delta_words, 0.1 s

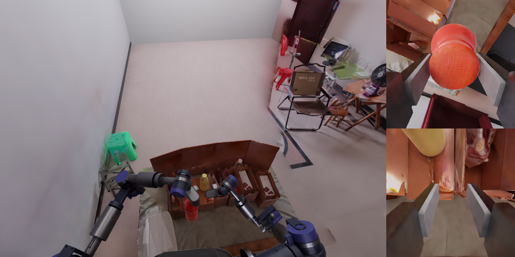R 126 1209 505, -6 94 35, 98 0 18, 30. L -36 997 386, 5 100 4, 60 0 -80, 45. Camera 1464, -1 73 69, 100 2 0

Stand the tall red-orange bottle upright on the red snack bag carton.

R down 3 near 1 tipaway 0 close 2 L near 1 tipaway 0 close 45
